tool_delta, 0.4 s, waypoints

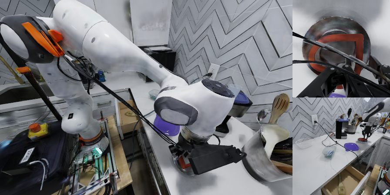R 146 445 188, -2 100 1, -97 -2 -24, 36. Camera 515, -1 57 82, 100 2 0

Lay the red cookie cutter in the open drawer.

R500499522502501500501
